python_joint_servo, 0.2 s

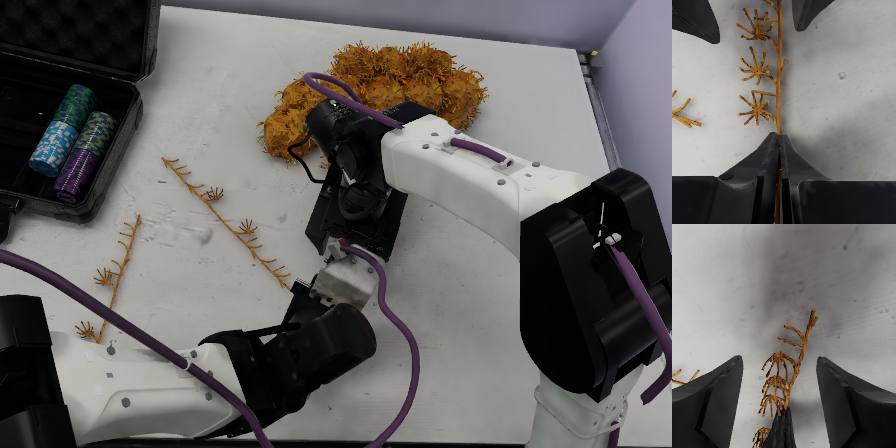R joints 28 117 84 -52 8 49, 330 -119 33, 15 -8 -99, -35 -94 2, 55. L joints -68 113 56 16 -32 -24, 244 -90 24, 73 -40 -56, -48 -87 -1, 4. Camera 3 1 717, 47 -14 -87, -5 -99 13
right.servo_j([0.496, 2.039, 1.465, -0.903, 0.146, 0.849])
right.gripper.move(0.055)
left.servo_j([-1.191, 1.977, 0.983, 0.271, -0.555, -0.423])
left.gripper.move(0.004)

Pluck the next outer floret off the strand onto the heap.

right.servo_j([0.497, 2.036, 1.454, -0.887, 0.151, 0.850])
right.gripper.move(0.040)
left.gripper.move(0.000)
